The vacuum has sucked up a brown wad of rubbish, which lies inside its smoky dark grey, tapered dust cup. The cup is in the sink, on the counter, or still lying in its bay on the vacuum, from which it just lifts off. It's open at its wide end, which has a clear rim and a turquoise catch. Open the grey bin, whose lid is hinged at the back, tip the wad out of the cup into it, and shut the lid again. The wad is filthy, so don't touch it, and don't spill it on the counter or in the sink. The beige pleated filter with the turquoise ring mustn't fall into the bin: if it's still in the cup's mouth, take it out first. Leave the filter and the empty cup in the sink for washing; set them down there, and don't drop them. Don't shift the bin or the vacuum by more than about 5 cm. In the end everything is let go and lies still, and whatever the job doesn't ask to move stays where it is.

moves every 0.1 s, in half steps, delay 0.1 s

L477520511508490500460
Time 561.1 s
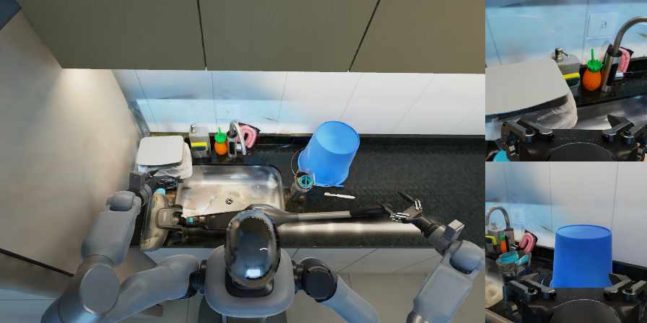C556 R652728368452526584587501549103e632740241 L429732395523559577596497473103e424640261

L451540524516480499460
L443566525518476497460
L437570529520474497460
L454566532512480497460
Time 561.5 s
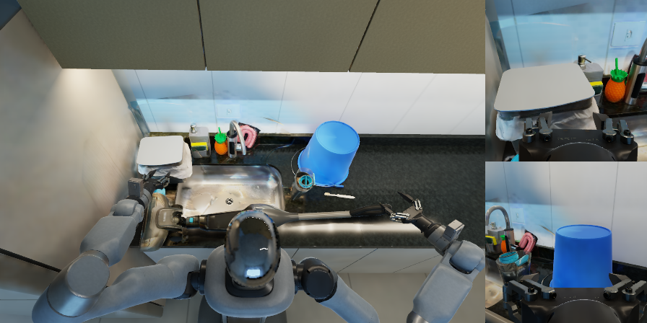C556 R652728368452526584587501549103e632740241 L416741402509546588600500490051e414643269

L472556537506488498460
L486536545504494500464
L492528542502498500477
L497512526500502500492
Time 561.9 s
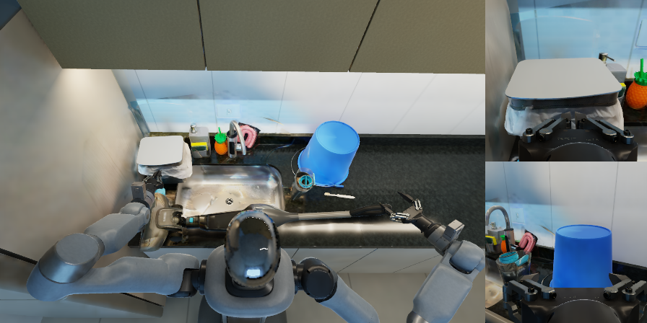C556 R652728368452526584587501549103e632740241 L412749410504543590600500496000e404647281

L498504508
hold
hold
hold
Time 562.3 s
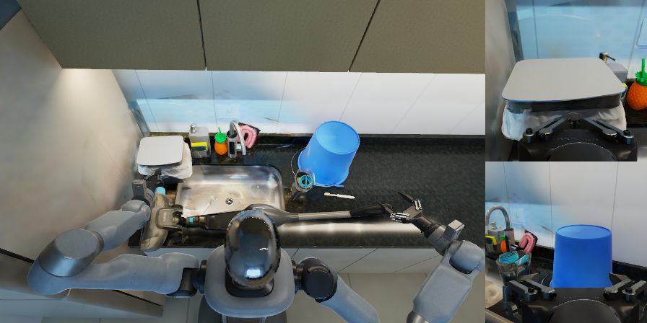C556 R652728368452526584587501549103e632740241 L412750411504544590600499495000e402649283

L499500514
L497500526
L495486522
L497470512
L497450516
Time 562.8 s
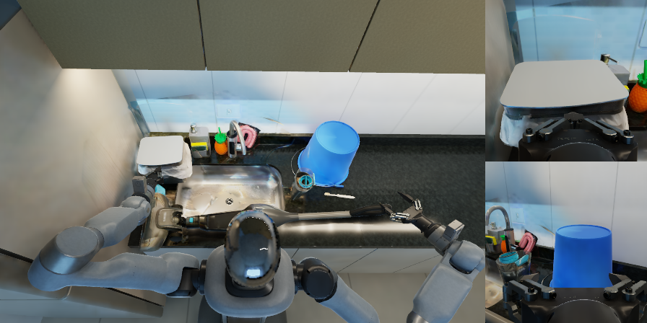C556 R652728368452526584587501549103e632740241 L412747415504544589600499495000e402649284

L497440522
L496422536
L494410546
L493402558
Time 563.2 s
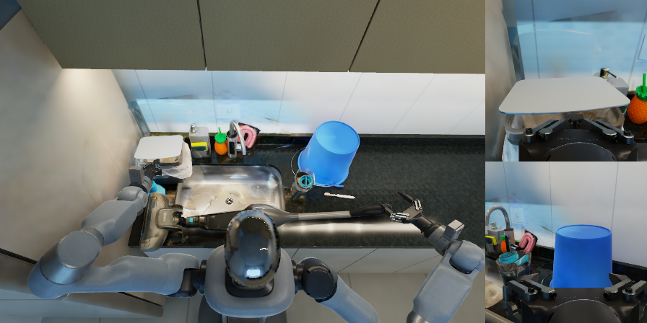C556 R652728368452526584587501549103e632740241 L412734421505545589600499495000e406646281

L491402565
L490414577
L488424587
L487442595
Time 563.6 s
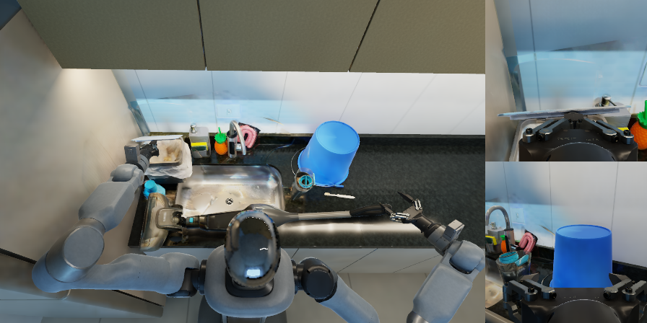C556 R652728368452526584587501549103e632740241 L411718435505545589600499495000e408644286

L487454601
L487474593
L488484583
L489492565
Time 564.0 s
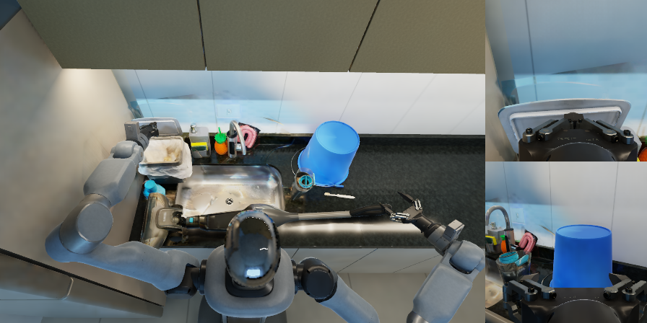C556 R652728368452526584587501549103e632740241 L409712454505544590600499495000e409644300

L493494552
L495496528
L496498510
hold
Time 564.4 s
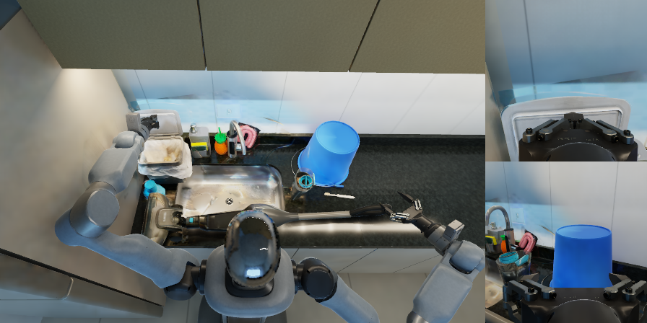C556 R652728368452526584587501549103e632740241 L408711460504544590600500495000e410645307

hold
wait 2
L531500472509506514540
L561500445515514527540
L590512421516522533540
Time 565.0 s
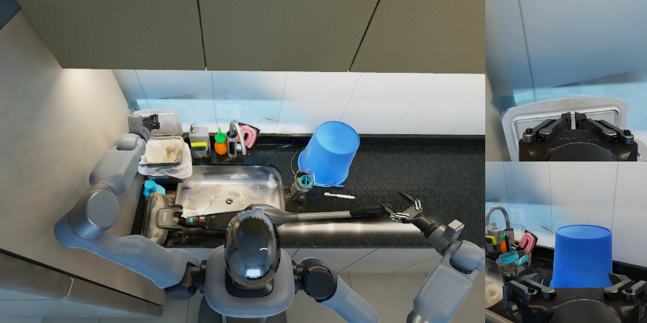C556 R652728368452526584587501549103e632740241 L413709456504538592599510491027e412643303

L594514415516522535540
L594520417518522535540
L592520423520522535540
L585530434520522533537
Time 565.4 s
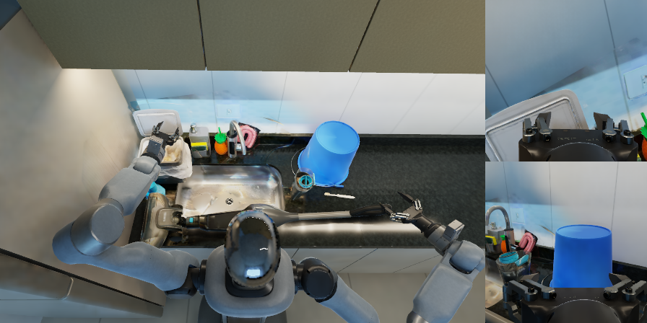C556 R652728368452526584587501549103e632740241 L431710441510525596590539480079e420638296

L583528442522524531523
L576536452521524529511
L574540458521524529500e494508546
L570542465521524529500e470520552
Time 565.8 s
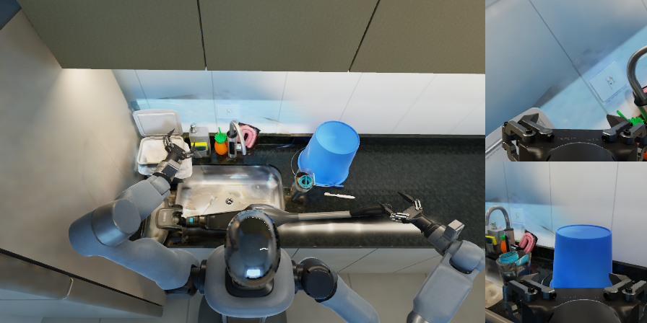C556 R652728368452526584587501549103e632740241 L448715431524511596573564475102e426636302

L572534466523524527500
L572534466523524529500
L572536466523526529500e448540551
L571536469525526529500e432550545
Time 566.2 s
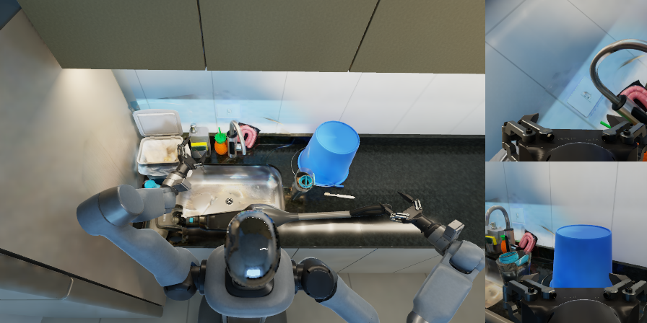C556 R652728368452526584587501549103e632740241 L464721424541501591551583477102e422640314

L567528471525524527500
L569530471525524529500
L569528471525524529500
L569530471525524529500e482534543
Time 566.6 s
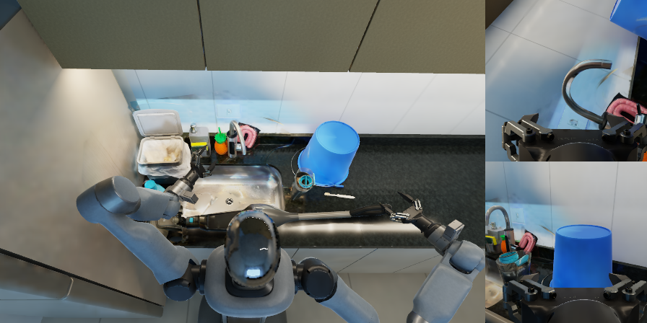C556 R652728368452526584587501549103e632740241 L478726418557494582528595487102e416648324

L571528471525524529500e478536535
L567526473527524527500
L569526473527526529500
L569530477527524529500e502524534
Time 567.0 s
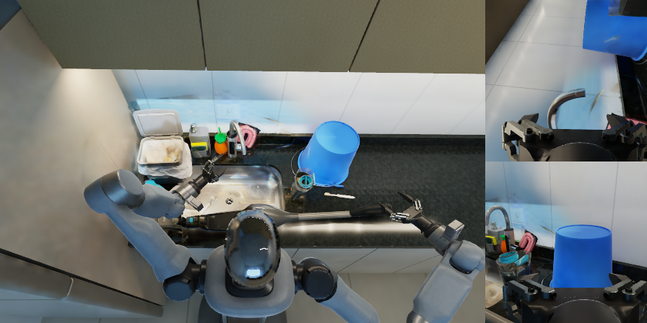C556 R652728368452526584587501549103e632740241 L493732411573493568505600504102e415654333

L569528479529524529500e494528532
L567530485529526525500
L572532488529528525500
L570536493531526523500e526528549
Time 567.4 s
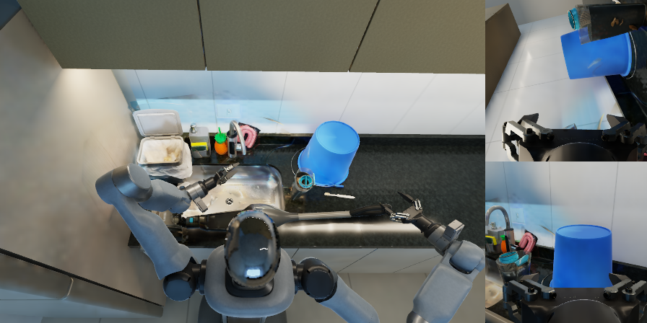C556 R652728368452526584587501549103e632740241 L508739407586496551489596526102e419659342

L570536495533526522500e524532547
L568536499533526520500
L570536501533530520500
L568538501533530520500
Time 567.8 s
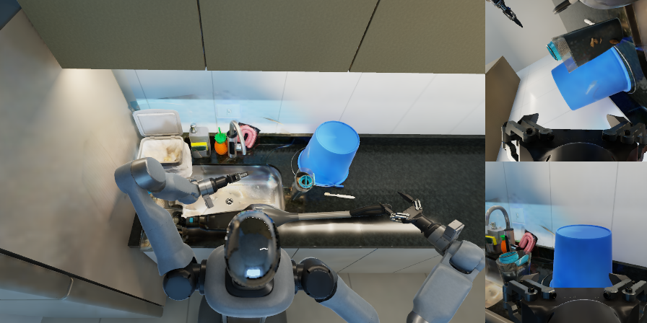C556 R652728368452526584587501549103e632740241 L524747405595500532482584551102e428664351

L568536503535528520500e538526536
L564536501535526518500e526530531
L558534505537524516500
L554538501539526516500
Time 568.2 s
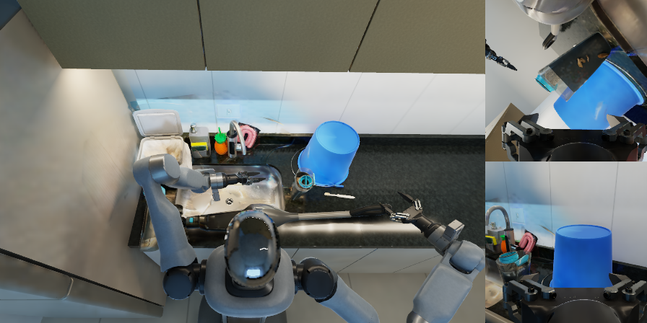C556 R652728368452526584587501549103e632740241 L537755404599508514484565574102e437668359

L550538502539524514500e533528526
L542538502539522512500e517532523
L538536504541522510500
L536538502542522508500
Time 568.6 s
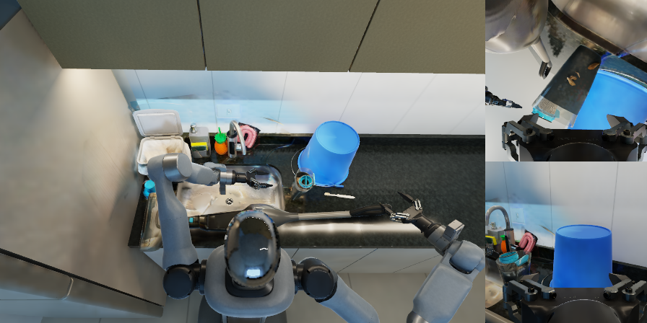C556 R652728368452526584587501549103e632740241 L546763403599516499494539592102e445674364

L532538502542522508500e531526519
L526540501540520508500e497532516
L528532505538518506500
L522524505528514505500
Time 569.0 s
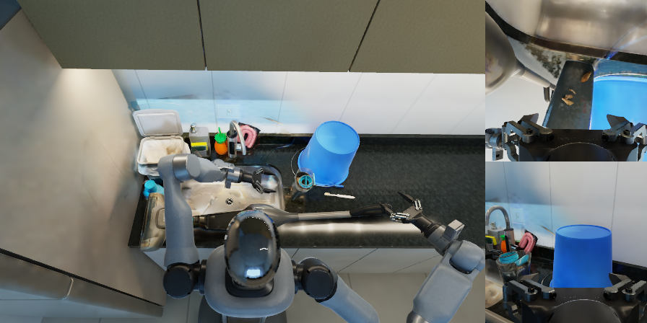C556 R652728368452526584587501549103e632740241 L553772402597524489508510599102e448679367

L516514505522510503500e472528507
L508506504512504501500e478518503
L502500504
hold
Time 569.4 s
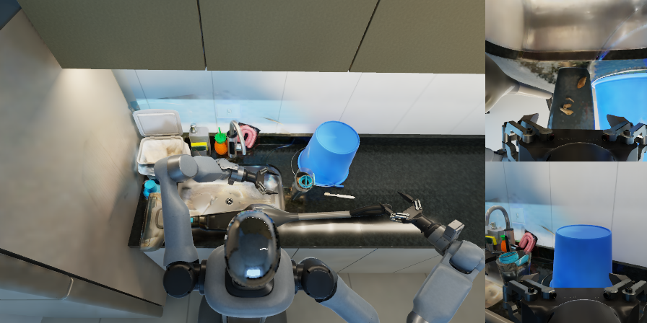C556 R652728368452526584587501549103e632740241 L555773403596526488512500599102e445683368

hold
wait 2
R471506511498496498475 L524508499502500500500
R441512523498490496475 L552514497
R413516532496484494482e506474498 L568516491504502500500
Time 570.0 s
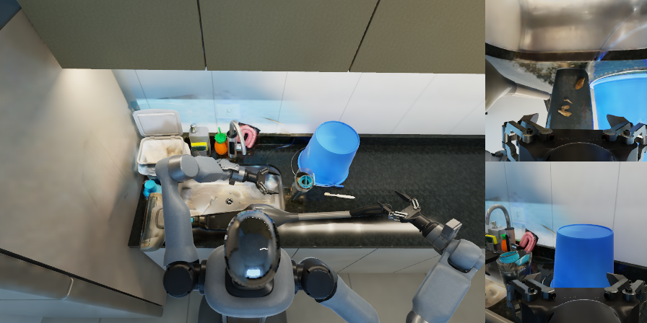C556 R647729370450528582586500552083e632739241 L560775403596526488512500599102e447685369

R404516537496482494500e512464499 L566516495506500500500e519534513
R398524535494476492500 L552514495e499538512
R397526533496472494500 L538506498
R399526531496470496500 L532506500
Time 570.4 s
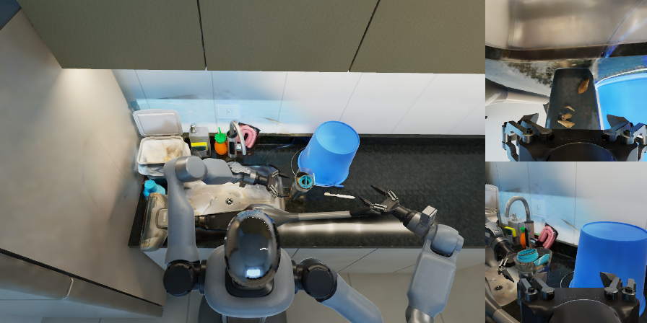C556 R627733378439532573576498564079e636734245 L571778402596526489512497599102e451690372

R401526529496468496500 L534508496e498528508
R401524529496464496500e537460556 L534508496e490536508
R401524529496464498500e539456566 L530504501
R415526526494470498500 L522502499
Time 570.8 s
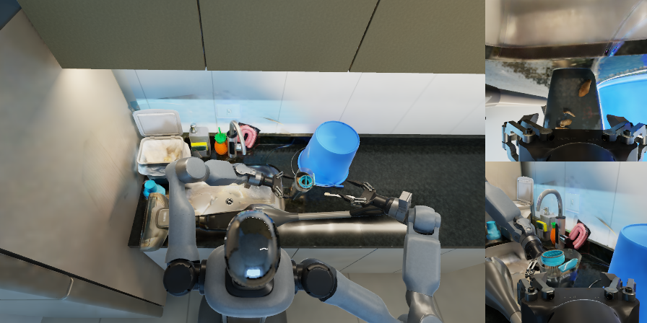C556 R606737384424535555559499581079e642728255 L577779401596526489512497599102e451695373

R427524522494474498500 L516502497
R445516517496480498500 L508502500500500500460e472532505
R459514512498484498500 L504500500500500498460e460540504
R480508505500492500500 L498496506500498498469
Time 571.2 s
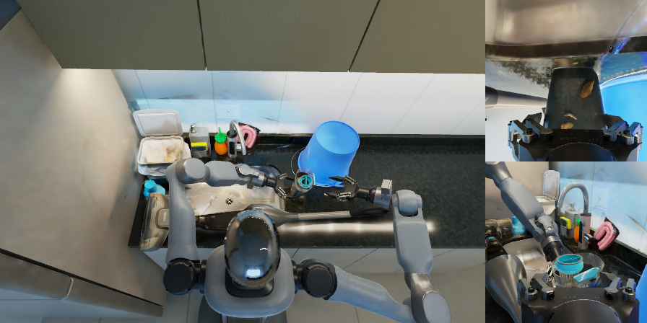C556 R594741388418538542546500589079e647723265 L579780401596526489512497599087e450698374

R494504500 L502498502500500500475
L502498502500500500475
L502498500500500500475
L500498500
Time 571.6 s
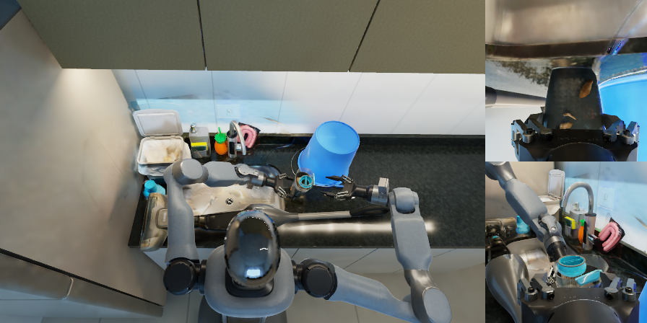C556 R593741388417537541545500589079e647722268 L579780401596526489512497599087e448700374

hold
R471514515
R441528529
R427532526
R437526521
R447522519
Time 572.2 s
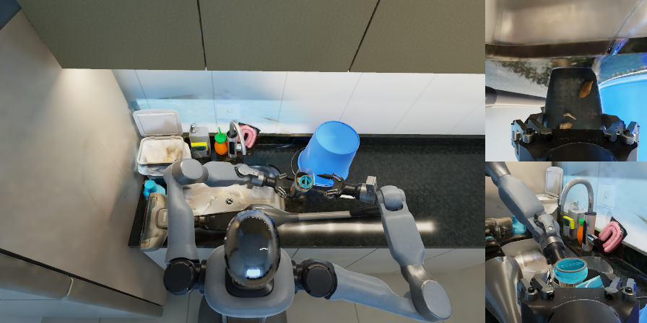C556 R582746394417537542546500589079e648721271 L579780401596527489512497599087e448700374

R453520516
R470512509
R482506505
R492502502500500500465
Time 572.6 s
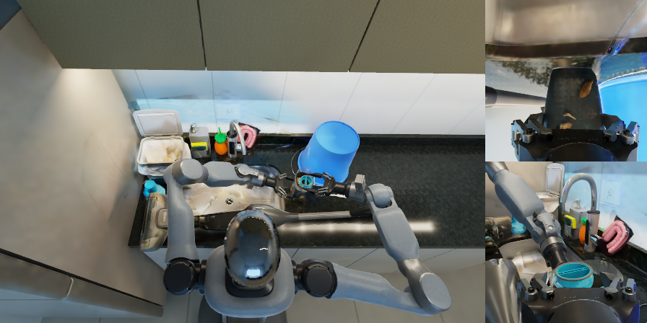C556 R576749396417537542545500589079e649719275 L579780401596527489512497599087e448700374

R494502500500498500465
R498500500500500500475
R498500500500500500486
R500500498500500500486
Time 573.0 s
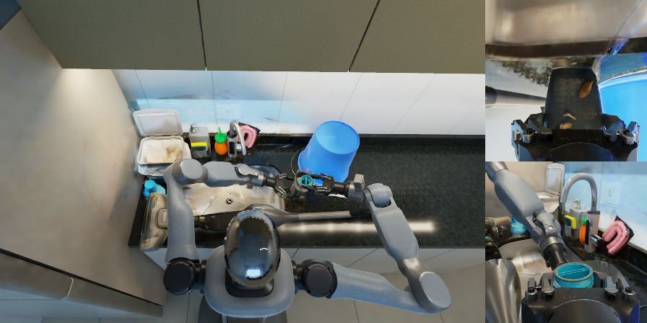C556 R576749396417537542545500589059e649719275 L579780401596527489512497599087e448700374

R500500498500500500486
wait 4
R498478500
R498458500
R498430500
R500418502
R500412502
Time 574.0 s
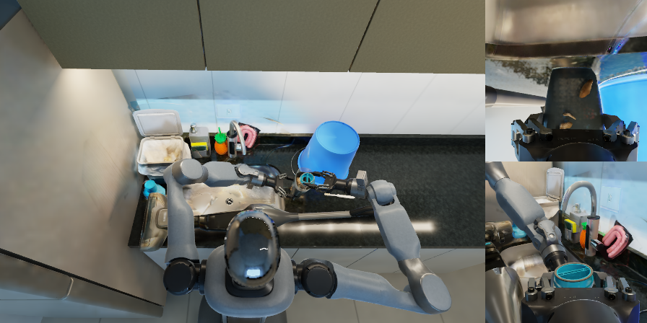C556 R576738396417538541545501589059e649719276 L579780401596526489512497599087e448700374

R500414504
R502426504
R502438504
R502466502
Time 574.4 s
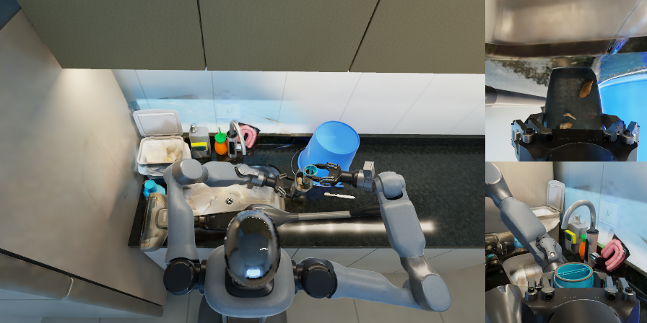C556 R576724396417538541545501589059e650719278 L579780401596526489512497599087e448700374

R500486502
R500496502
R500496502
hold
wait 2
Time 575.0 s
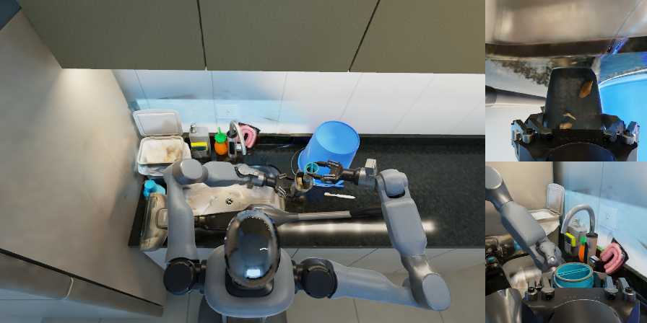C556 R576722396417537542545500589059e650719278 L579780401596526489512497599087e447700374

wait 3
L496492500
L492484500
L474484499e456510494
L458490498e438518493
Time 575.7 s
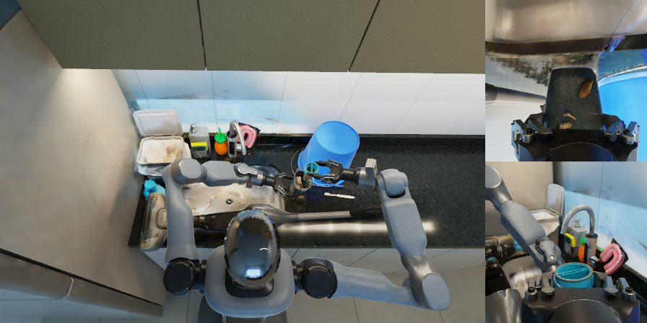C556 R576722397417537542545500589059e650719279 L576778401596527489513496599087e443699373

L432492501496498500490
L418490496494498502490
L424480502488490509490
L442472503481484513490e440458469
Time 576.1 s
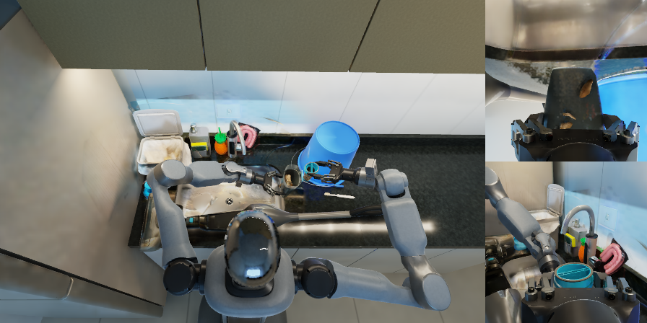C556 R576722397417537542545500589059e650719279 L560776403595529492507501600087e430697369

L456460496479484513490e448450464
L456458494481482513490
L449436476477482517490
L440418459471482521490
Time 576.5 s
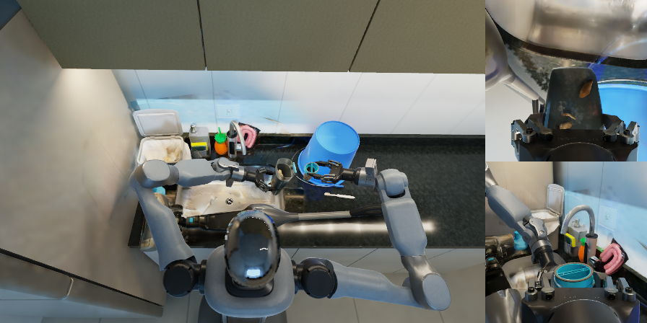C556 R576722397417537542545500589059e650719279 L550767403592539501492518598087e420684359

L442400451471484521490e458390412
L441402447469484522490e469392403
L442406451471482521490
L442410457471478519490
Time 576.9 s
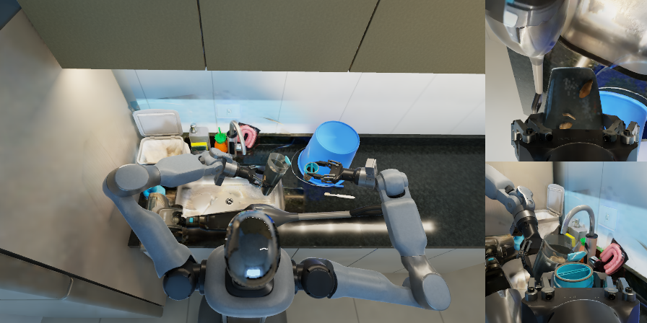C556 R576722397417537542545500589059e650719279 L537748395584554502473537589087e411666342

L450422464473474515490
L454432470475472511490
L463448476474470505490
L469456485476466501490e510448423
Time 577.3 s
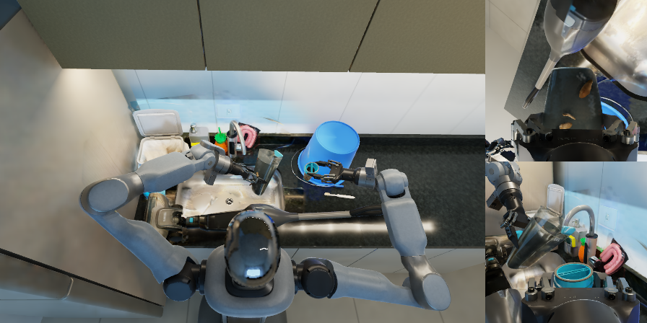C556 R576722397417537542545500589059e650719280 L527733390579561508453551572087e407655325

R480532507501492488490 L475472489478464499490e520446427
R461564516505484478490 L480478495482464499490
R443588521505480472490 L480484493482464499490
R439598523505478470490 L482482495482464497490
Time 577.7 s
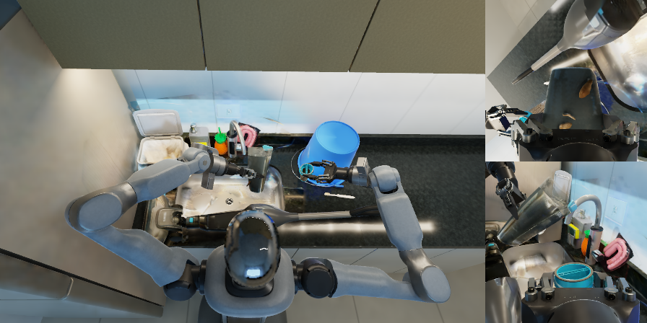C556 R570733400420547536537491593059e650715287 L523728389576562521437562547087e409647311

R435598519507476470490 L484482495482464497490
R441598519507478470490 L482482495480464497490e531466438
R443594517506478468490 L482480495480464497490
R445590515504476468490 L480480499482462499490
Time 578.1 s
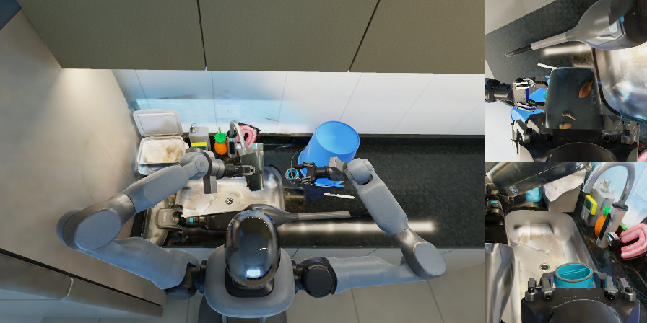C556 R558752405428563527518480596059e649709302 L519723389571564531430569518087e414641299

R449584513505476470490 L482480499482462499490
R455580514505478470490e476490581 L482480497482462497490e527484447
R457578512506478468490e472494581 L480482501484462497490e522488451
R454574510506478468490 L480482503486464495490
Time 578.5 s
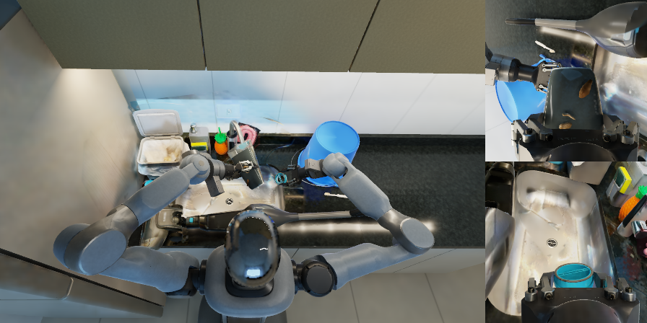C556 R548769408441578519497473596059e644705319 L515719390561567542431571488087e421637288

R456574510504478468490 L473484513488462493490
R460574508504478468490 L463488522488460493490
R466574508504480468490 L455494530492460492490
R466572506502480468490 L452494538496460490490
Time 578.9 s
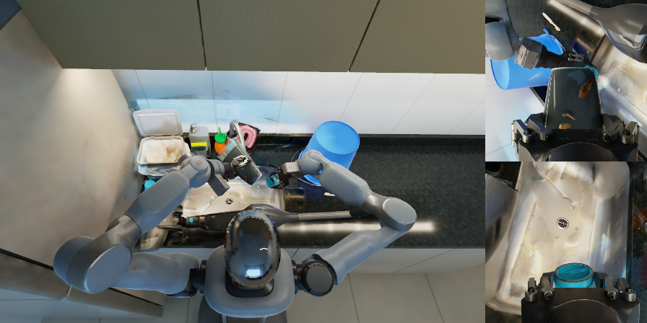C556 R540783411458590515475473593058e635702336 L508717394551568553442573463087e425635281

R468570504502478468490 L444500545498460490490
R472568501502478468490 L438504551502460490490
R476566499502478468490 L429506562506458490490
R478566497502478466490 L423510568506458492490
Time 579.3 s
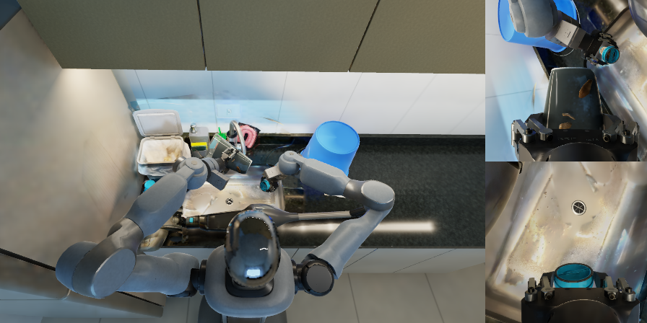C556 R533797412478597513455478586058e621699352 L495717406538564567462577448087e429634280

R478566497502480466490 L416514574508460494490
R478566497502480468490 L410514581512460495490
R480564499502478468490 L404514585512460495490
R480564499502478466490 L404516585512460495490e495502568
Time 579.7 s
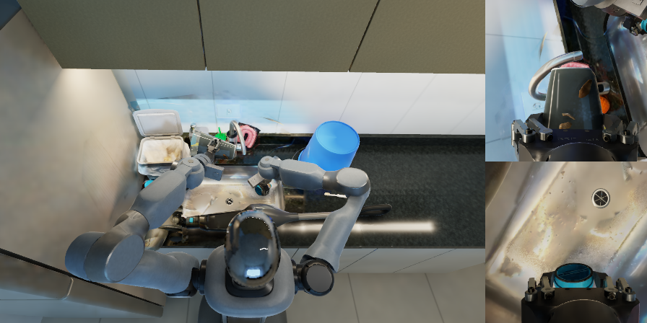C556 R529809412500599514438489578058e603698364 L476719422518557580482582446087e431633288

R482568499503482472490 L402514589514458495490e490506579
R486574499501486476490 L406514589514460495490
R498572500499494486490 L412512582512464495490
R500566498 L416510578512466497490
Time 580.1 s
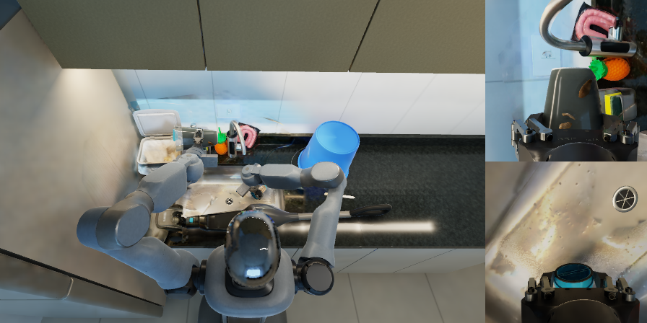C556 R525823412514598516429499570058e588702371 L456723439495549587501587451087e432634303

R508546502 L435506563510472498490
R502530498 L452504548508480500490
R500512500500500500523 L479496529506492500490
R502506498500500500523 L497496512
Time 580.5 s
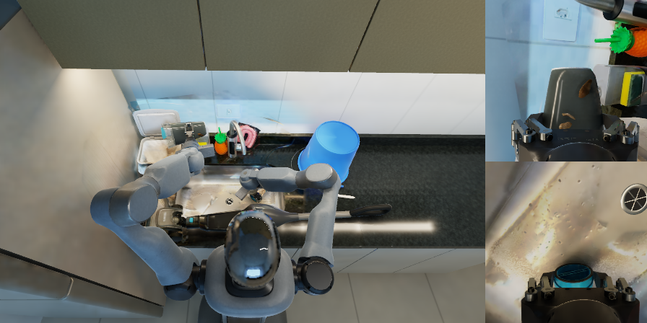C556 R525829412514598516429499571062e586706373 L445724449482545587509589456087e433636313

R502502498500500500518 L502494504
R502502498500500500505 L500494504
R502504498 L500494504
R502502498 L500494504
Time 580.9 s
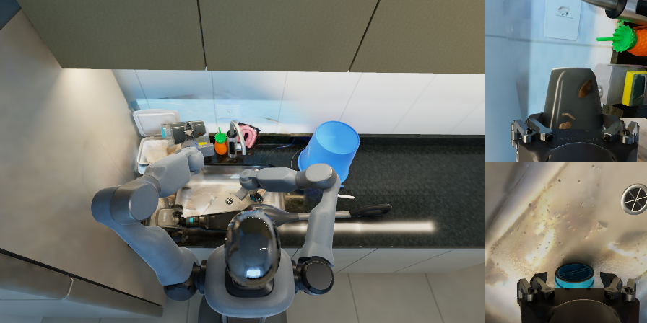C556 R525829412514598516430498571080e586706373 L445724449482545587509589456087e433636314

R502502498 L500496502
hold
hold
hold
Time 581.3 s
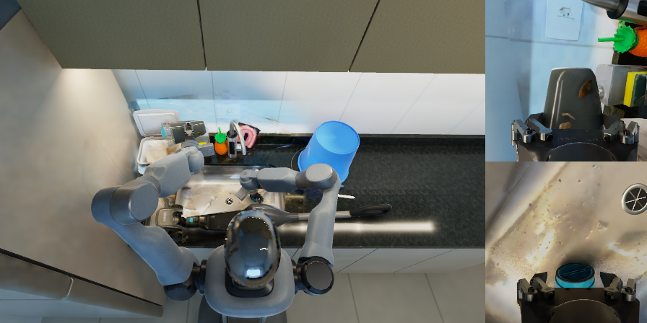C556 R526829412514598516430499571080e587704372 L445724449482545588509590456087e431636314

hold
R496464492 L492490500508496492490
R491428486 L484480499517492483490
R506396490502494506500 L478480495521492475490
R527390487502490508500 L480482495523492473490e463512490
R547392484502490510500 L474480495523490473490e468512492
